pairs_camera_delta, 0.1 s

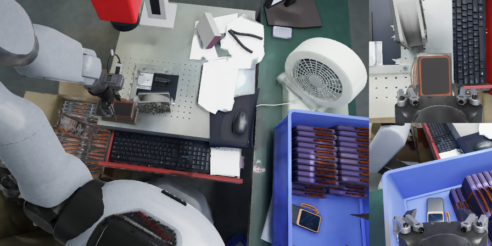R 482 312 686, -53 4 85, 37 -89 27, 87. L -263 -54 925, 6 36 93, -13 93 -35, 68. Camera 937, 0 -29 -96

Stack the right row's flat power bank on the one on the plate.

R: position x=+0 y=+0 z=+0 grip=+1 | L: position x=+7 y=+12 z=+28 rotation rx=-0.4 ry=+0.2 rz=+0.0 grip=-41
